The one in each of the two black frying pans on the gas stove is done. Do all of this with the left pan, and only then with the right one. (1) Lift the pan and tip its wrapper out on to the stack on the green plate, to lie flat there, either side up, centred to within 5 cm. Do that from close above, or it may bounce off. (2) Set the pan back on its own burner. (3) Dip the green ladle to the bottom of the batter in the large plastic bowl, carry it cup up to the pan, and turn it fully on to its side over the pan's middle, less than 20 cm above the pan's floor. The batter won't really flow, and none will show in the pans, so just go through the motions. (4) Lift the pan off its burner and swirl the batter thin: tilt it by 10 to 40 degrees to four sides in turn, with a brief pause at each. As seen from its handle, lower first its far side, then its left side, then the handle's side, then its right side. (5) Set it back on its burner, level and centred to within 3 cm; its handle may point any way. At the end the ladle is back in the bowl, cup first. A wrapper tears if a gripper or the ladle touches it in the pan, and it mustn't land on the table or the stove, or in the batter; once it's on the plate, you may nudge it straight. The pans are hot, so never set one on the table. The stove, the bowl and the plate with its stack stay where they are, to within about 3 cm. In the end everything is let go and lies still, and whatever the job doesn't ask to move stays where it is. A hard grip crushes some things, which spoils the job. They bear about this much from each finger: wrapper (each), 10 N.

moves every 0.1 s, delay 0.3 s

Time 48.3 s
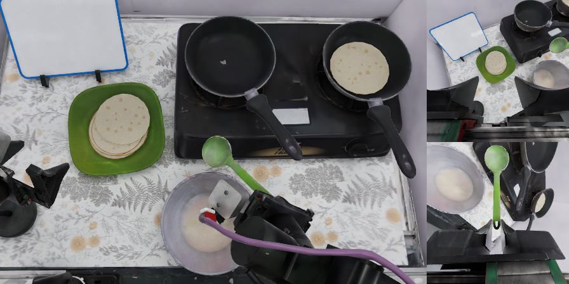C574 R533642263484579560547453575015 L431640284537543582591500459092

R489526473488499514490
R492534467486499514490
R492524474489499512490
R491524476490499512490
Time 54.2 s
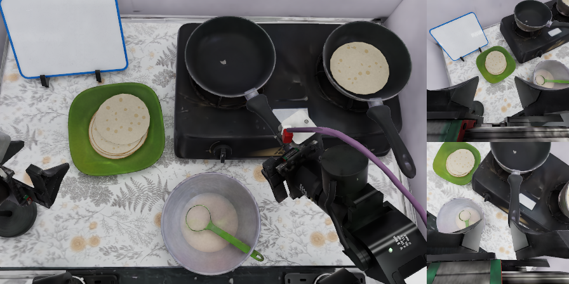C574 R538651286458563565583498556061 L431640284537543582591500459092

R502483525510502507500
R502487523508502506500
R500490518507501505500
R499494515505500505500
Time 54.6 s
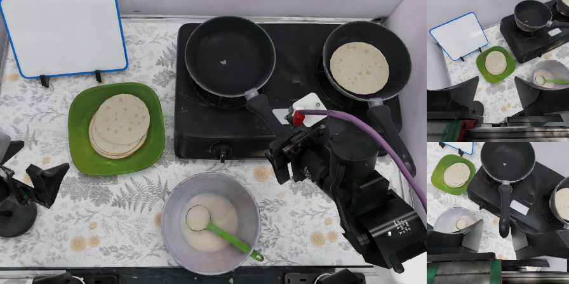C574 R540649294459557571586498551061 L431640284537543582591500459092

R499496513504500504500
R499498512504500504500
R499500511503500504500
R499500510503500504500
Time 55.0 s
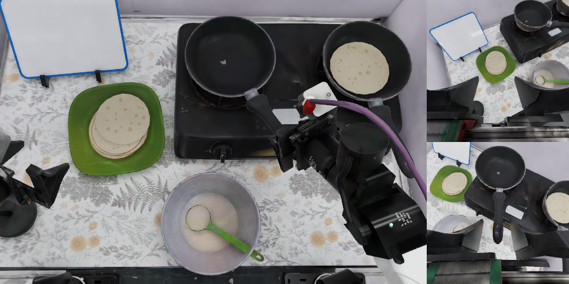C574 R541646299459551576587498548061 L431640284537543582591500459092

R498500508502500503500
R497500505502499503500
R496500502501499503500
R496500501501499503500
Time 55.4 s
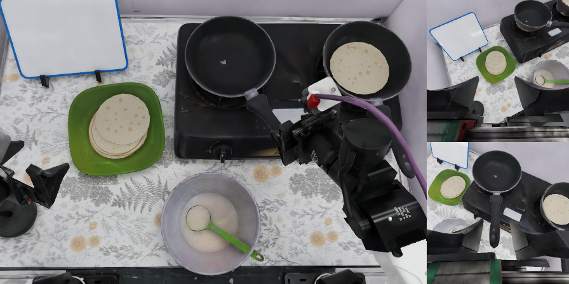C574 R543646302460549578588498547061 L431640284537543582591500459092

R497499501501499503500
R497500501
R497499501
R498499500
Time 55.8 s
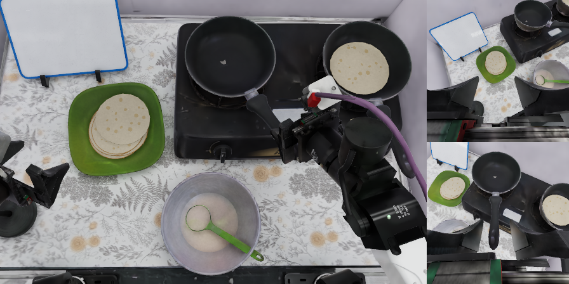C574 R542646303460548578588498547061 L431640284537543582591500459092

R499498500
hold
hold
hold
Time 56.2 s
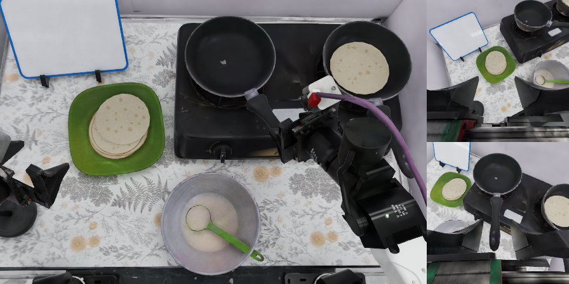C574 R542647303458547578588500547061 L431640284537543582591500459092

hold
R496512507494501496500
R493525514487501493500
R492527515486501492500
R491528515485501491500
R493522510488502492500
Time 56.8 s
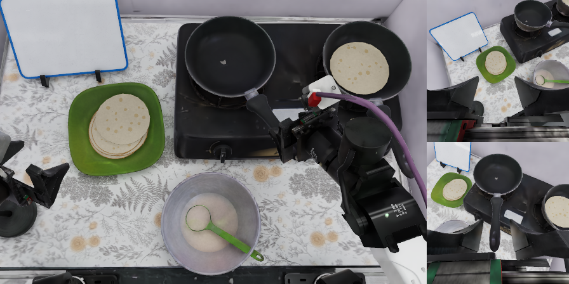C574 R541648304458548577588500547061 L431640284537543582591500459092

R493516510490502493500
R495514509491502493500
R496513506493501494500
R497510503495501495500
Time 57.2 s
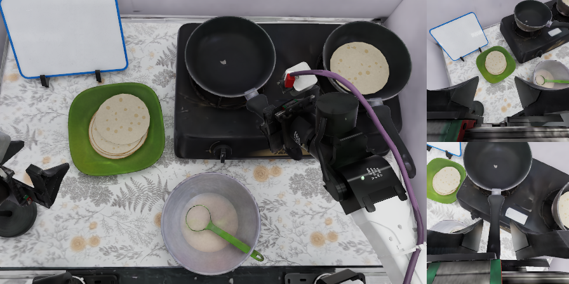C574 R539658309462562569588501547061 L431640284537543582591500459092

R497507502497501497500
R497506502497501497500
R497507503497501497500
R497508504497500497500
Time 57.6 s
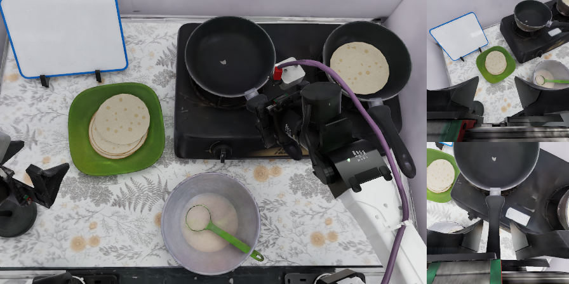C574 R538663311465568565589501546061 L431640284537543582591500459092

R496508504498500497500
R496504503
R497501503
R497499502
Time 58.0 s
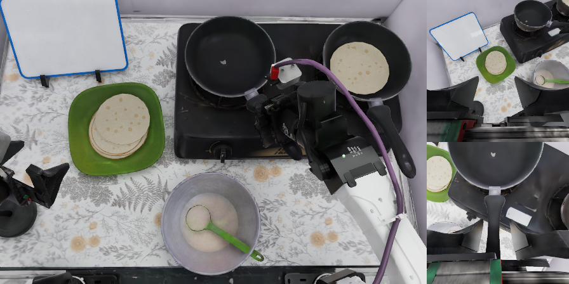C574 R538666312466570563589501545061 L431640284537543582591500459092

R497499502
R497500502
R497499502
R497499502
R498499502
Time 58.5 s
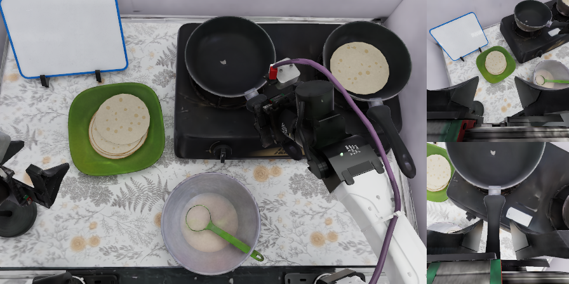C574 R538667312467570563589501545061 L431640284537543582591500459092

hold
hold
R501499499
hold
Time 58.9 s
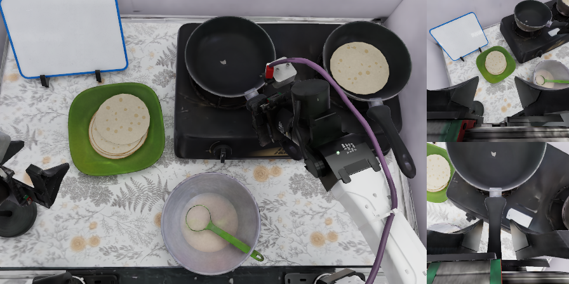C574 R537667313468570563589500546061 L431640284537543582591500459092

hold
R501499499500500500460
R500499499500500500460
R500499500500500500460
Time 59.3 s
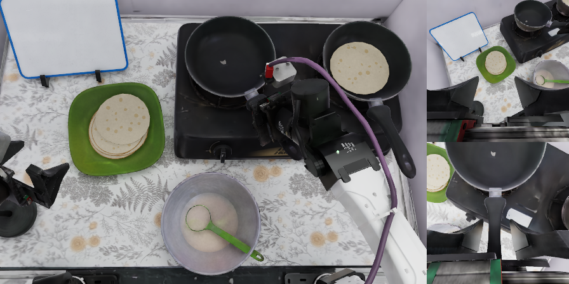C574 R537667313468571563589500545061 L431640284537543582591500459092

R501499500500500500471
R501499500500500500471
R501499500500500500471
hold
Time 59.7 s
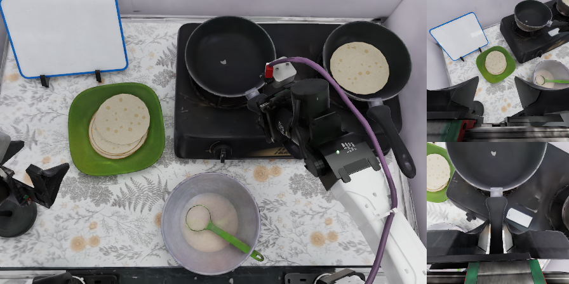C574 R537667312468571563589500545030 L431640284537543582591500459092

hold
R500483501504500502490
R500465502509500504490
R500450502512500505490
R499436503516500507490
R498438504517499507490
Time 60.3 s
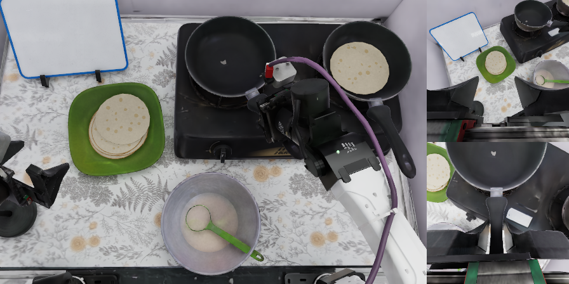C574 R537666312468571563589500545030 L431640284537543582591500459092

R497442508518499508490
R494445514519499508490
R493447517520499509490
R493447519521500509490
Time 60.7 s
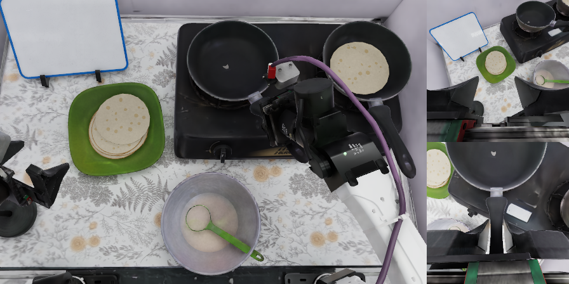C574 R538664309469574560589501545030 L431640284537543582591500459092

R493448519521500509490
R492449520521500509490
R491450522521499509490
R489454525521499508490
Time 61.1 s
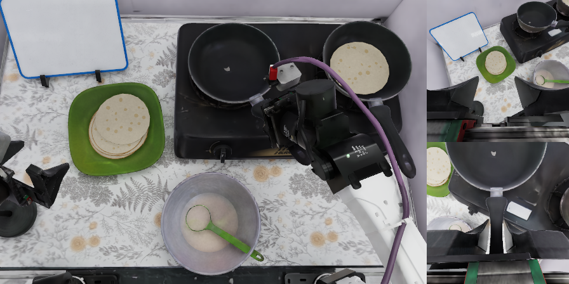C574 R539663307470575559589501545030 L431640284537543582591500459092

R488460527519499508490
R488469526517499507490
R488478525514499506490
R490483522512499505490
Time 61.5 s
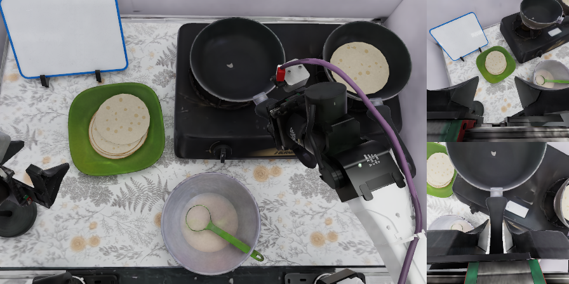C574 R540657306469571563589500545030 L431640284537543582591500459092

R492485519510499504490
R493487517509500503490
R494489515508500503490
R495491514507500502490
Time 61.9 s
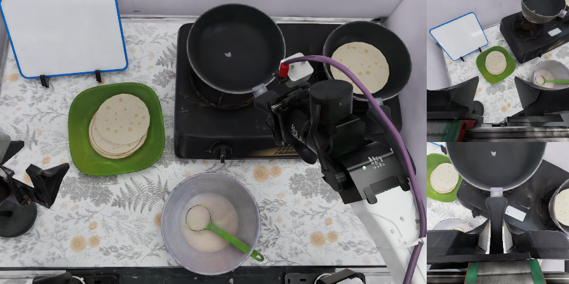C574 R538654309466566567589500545030 L431640284537543582591500459092

R495492512506500502490
R496493512506500502490
R496493512506500502490
R496493511506500502490
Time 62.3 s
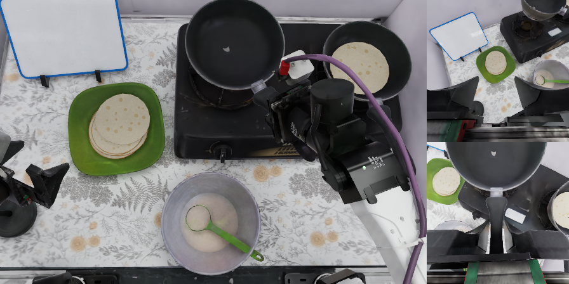C574 R538652310465564568589500546030 L431640284537543582591500459092

R496488497500502500490
R497483483495505498490
R498481478493506497490
R499481468489508496490
R501485461485509495490
R504493465485509494490
R508496461482510492490
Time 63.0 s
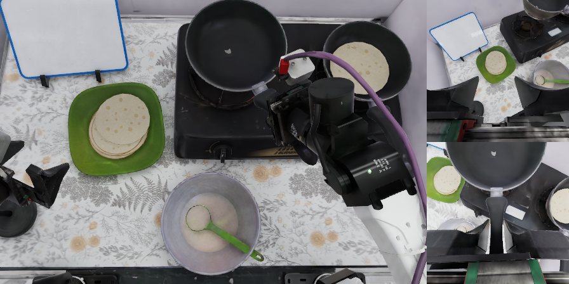C574 R537648306468567567590500544030 L431640284537543582591500459092

R510498459480512490490
R511501466483511491490
R511500463482512490490
R513499459481512489490
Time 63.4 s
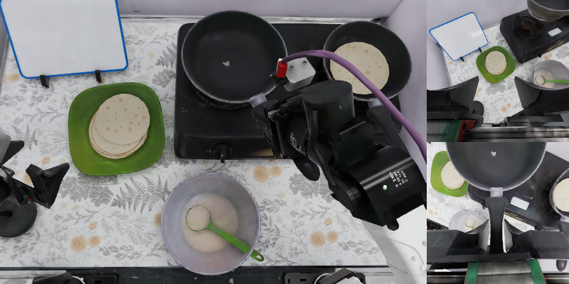C574 R535641297471575560591503540030 L431640284537543582591500459092

R513501467484511489490
R514506476488509490490
R516512483491507491490
R517513489493506491490
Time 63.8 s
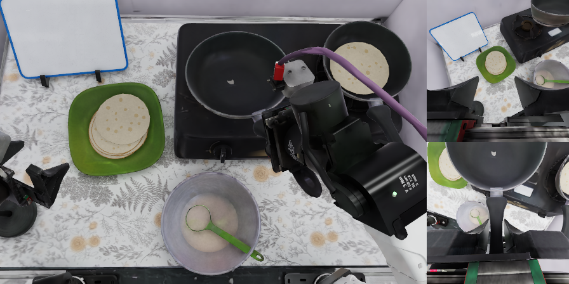C574 R534636288477583551594504534030 L431640284537543582591500459092

R515511492495505491490
R513510495496505492490
R512509496497504492490
R510508497497503493490
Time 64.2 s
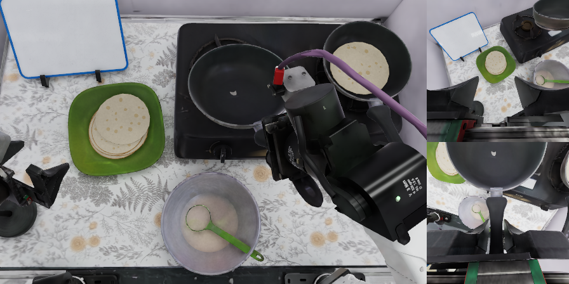C574 R534636284480586547595505531030 L431640284537543582591500459092

R505516493505501491490
R500523488513499489490
R497529484521498488490
R497523484527498490490
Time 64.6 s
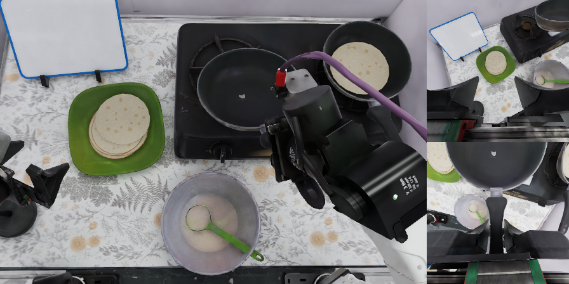C574 R537638283487588546596500528030 L431640284537543582591500459092

R499514493533500492490
R500510503537503492490
R503503512530506495490
R506496517523509497490
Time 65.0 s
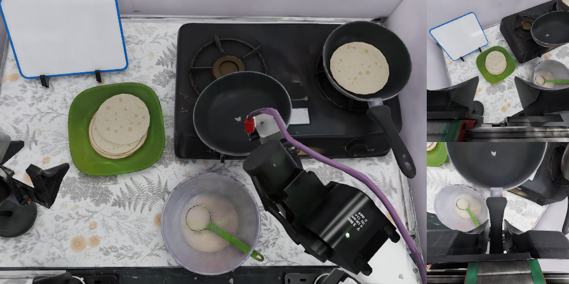C574 R535651273495585553592483536030 L431640284537543582591500459092

R509488520517510500490
R513486520516511500490
R514488516513510498490
R515491513511508498490
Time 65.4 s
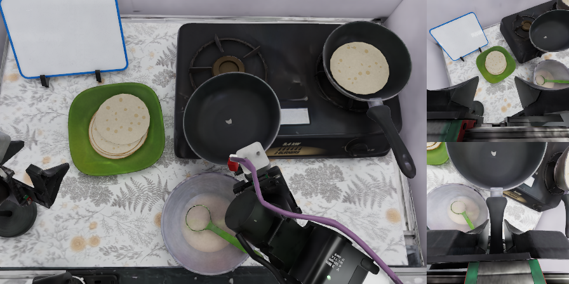C574 R532656270494575566589473538030 L431640284537543582591500459092

R514492510509507497490
R513492509508506497490
R513501507510504505490
R514510506512503512490
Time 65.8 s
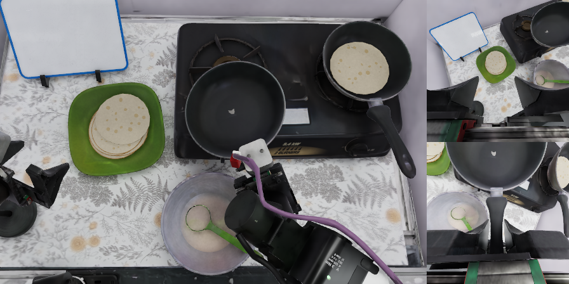C574 R532654273496571571590472533030 L431640284537543582591500459092

R511511503510501512490
R506508503510499513490
R495504507510497515490
R491506508511495516490
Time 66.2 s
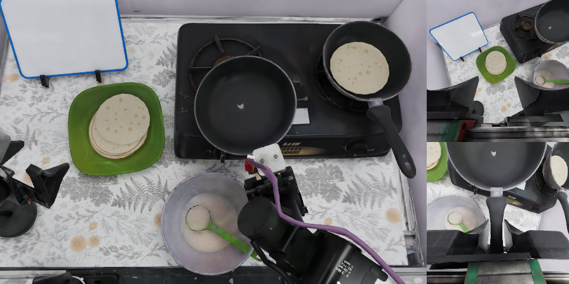C574 R537657273496565576593475527030 L431640284537543582591500459092

R491503506508495514490
R488500506508494513490
R483499506507492514490
R481501506508491515490
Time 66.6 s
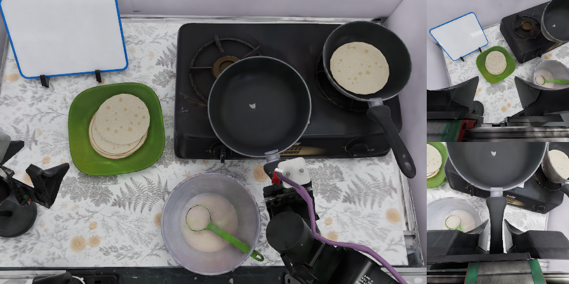C574 R542662273491557582596483522030 L431640284537543582591500459092

R482501505507490515490
R481498504507490514490
R478493504506489513490
R475489504506489512490
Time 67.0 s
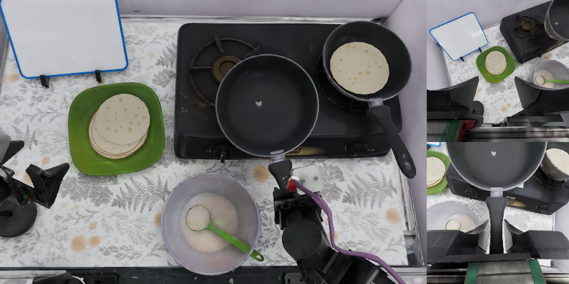C574 R545665273488550586598490519030 L431640284537543582591500459092

R473487504505488511490
R474487504504489509490
R475488504503489507490
R476489503502489506490
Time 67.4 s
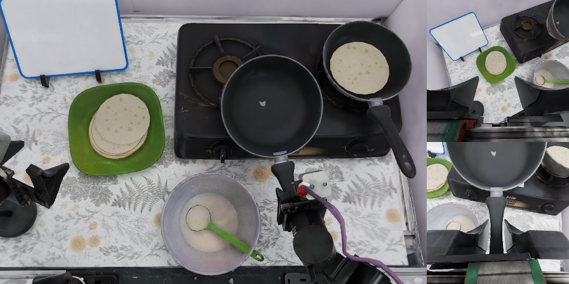C574 R546667273485546588598496519030 L431640284537543582591500459092

R476490503502489506490
R477491502501490506490
R480492502501491505490
R483492502501493505490
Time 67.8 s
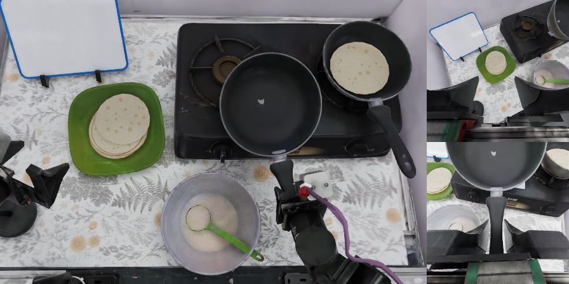C574 R545666274484544588598497519030 L431640284537543582591500459092

R486490502502495505490
R490488503503497506490
R492486504504499506490
R494485505505500506490
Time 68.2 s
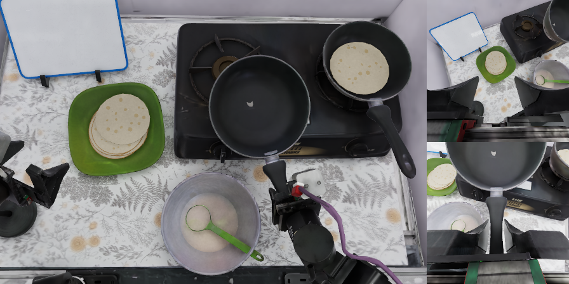C574 R542667274478546586596498526030 L431640284537543582591500459092

R495485505505501505490
R495485505505501505490
R495485505505501505490
R497475509498499510490
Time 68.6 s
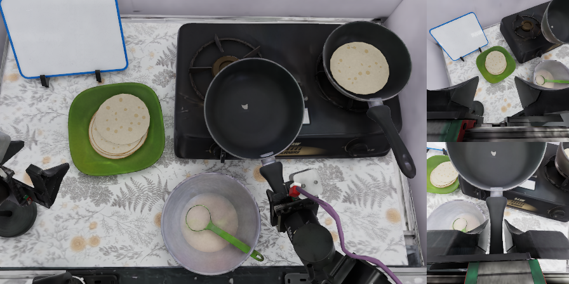C574 R541668273475547585596499529030 L431640284537543582591500459092

R499465513492498514490
R499459514485495516490
R498463511480493516490
R491474500476487516490
R485484491472482517490
R481496484476482514490
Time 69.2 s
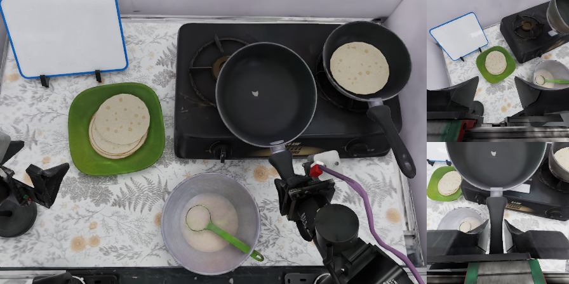C574 R544657279475550583597509524030 L431640284537543582591500459092

R479502481482483511490
R480503481489486509490
R481500484494488508490
R482495490497489507490
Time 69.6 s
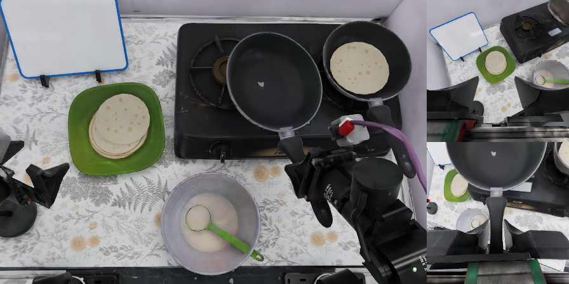C574 R547651282467562571594525521030 L431640284537543582591500459092

R484492495500491507490
R486492497501492506490
R488494498501493505490
R488495514503492500490
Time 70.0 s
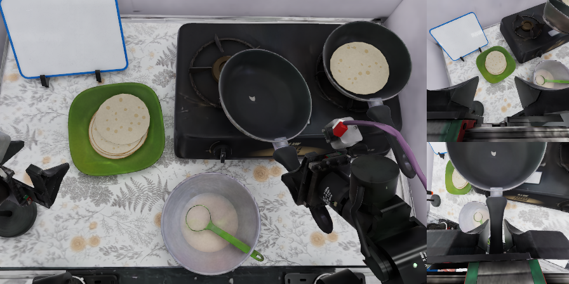C574 R545653278462567564593529524030 L431640284537543582591500459092

R489494530506490496490
R489494544509490492490
R490495551511489490490
R491494554513489490490
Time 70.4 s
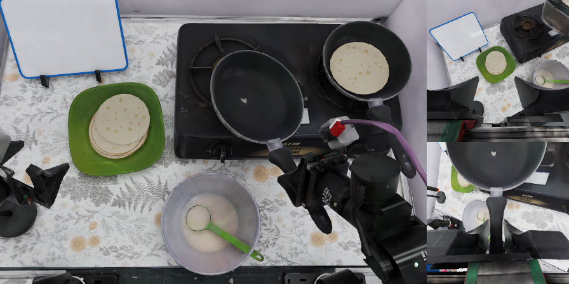C574 R542652278457567561590531529030 L431640284537543582591500459092

R492491555515490490490
R492493556516490491490
R492496555516490491490
R494497546514492492490
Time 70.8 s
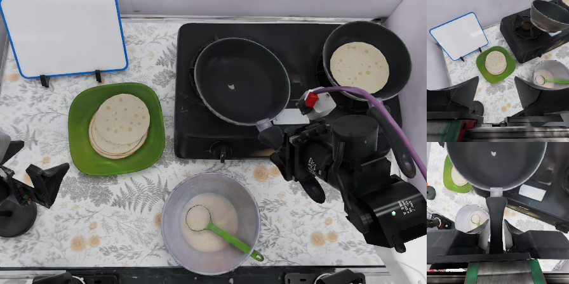C574 R539654291458570558589522539030 L431640284537543582591500459092

R495504540512494493490
R496508533510495494490
R497505526509497496490
R499507519506499497490
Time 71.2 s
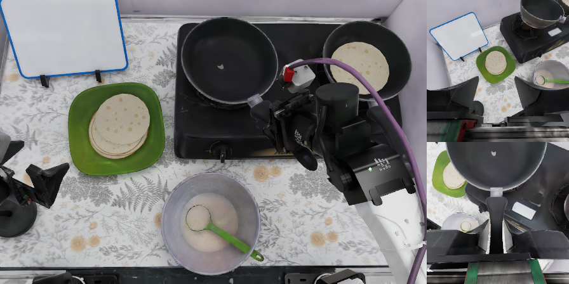C574 R537656305458569559586510549030 L431640284537543582591500459092

R500507513505501498490
R501508510504502499490
R501510508504502499490
R501513507
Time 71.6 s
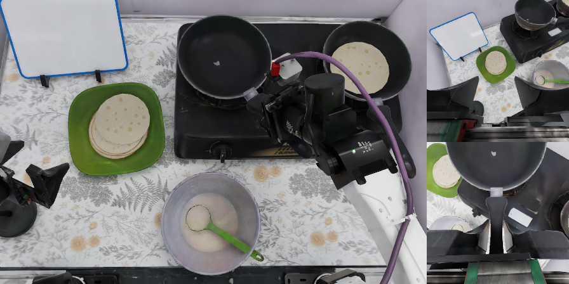C574 R536661310459570559585505553030 L431640284537543582591500459092

R502516504501501499490
R504519501499502498490
R506520500498503497490
R507521499497504496490
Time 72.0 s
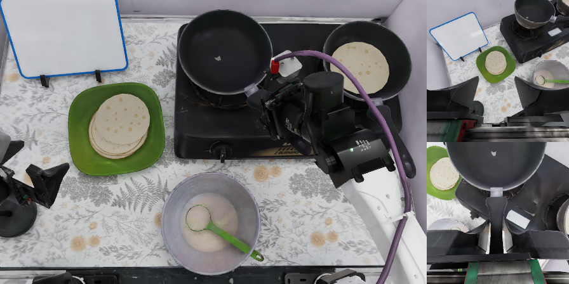C574 R536661312460568561585502552030 L431640284537543582591500459092

R507520498497504496490
R506518498498503497490
R505515497498502498490
R504514496
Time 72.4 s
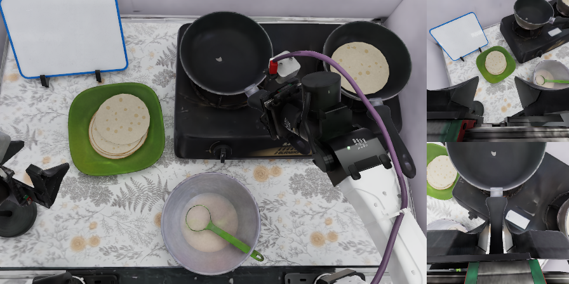C574 R537663313462569561586501552030 L431640284537543582591500459092

R503514496
R503514496
R503512496
R502505498
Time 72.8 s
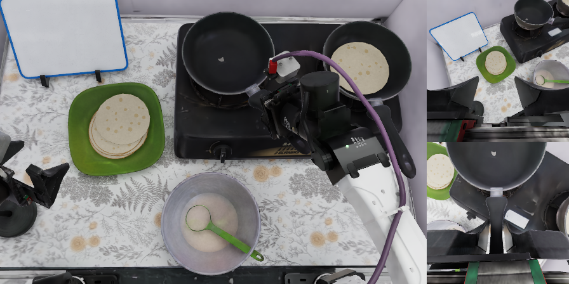C574 R537664313464570561586500551030 L431640284537543582591500459092

R502502498
R502501498
R502501497
R502501497
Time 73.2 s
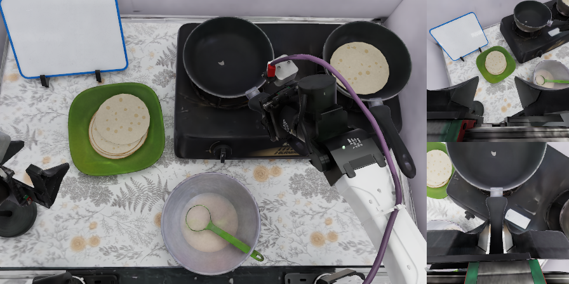C574 R538666313464571561586500551030 L431640284537543582591500459092

R502501497
R502501497
R502501496
R502501496499501500533
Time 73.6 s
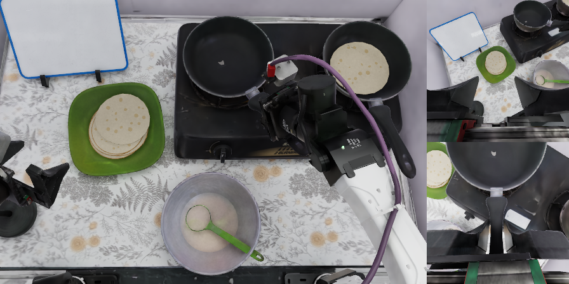C574 R538667313464571561586500551030 L431640284537543582591500459092

R501501497499501500533
R501501497499500500531
R504518490491500497500
R505534487485500495500
R505537486484500494500
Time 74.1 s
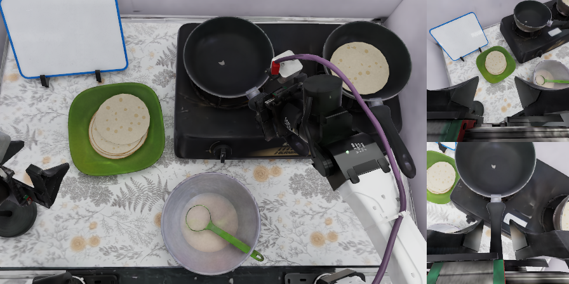C574 R537660316462563568586498550060 L431640284537543582591500459092

R505533486485500495500
R510506482488501496500
R514479479492501497500
R527462480497504499500
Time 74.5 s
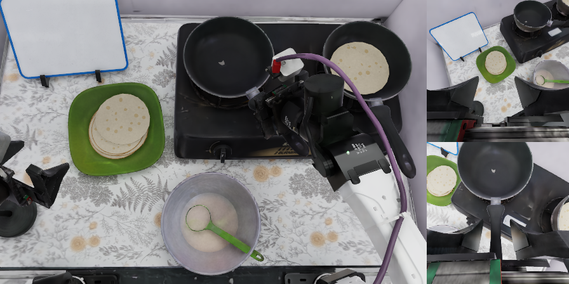C574 R537662316462564567586499550062 L431640284537543582591500459092

R540457482501506500500
R550468480503508500500
R550475481504507501500
R544481483504505501500
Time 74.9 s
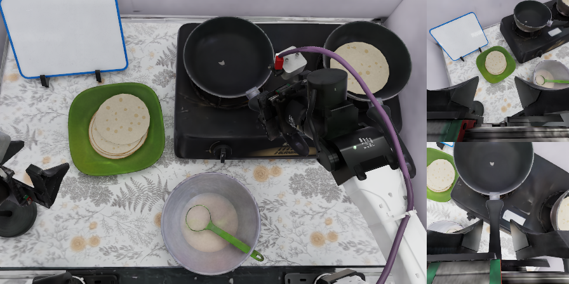C574 R541658314465568564588500548062 L431640284537543582591500459092

R543492482503504501500
R542501481502504501500
R542504481502504501500
R528501485
